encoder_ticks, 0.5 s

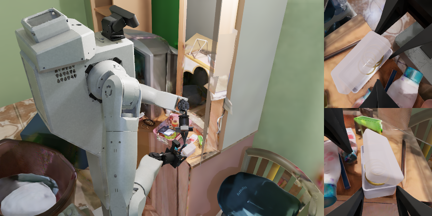R joints 25 -30 34 108 -23 2 -37, 376 -139 12, 93 1 -37, 1 -100 0, 41. L joints 35 25 -67 -87 -11 8 71, 428 -94 49, -31 -47 -82, -79 61 -5, 0. Camera -426 -1042 1155, 49 67 -56, 81 -59 0
2331,1705,2433,3276,1792,2070,1627,41,2451,2333,1285,1060,1918,2144,2861,0

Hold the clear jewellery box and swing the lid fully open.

2331,1705,2433,3276,1792,2070,1627,33,2450,2327,1284,1070,1917,2140,2858,0
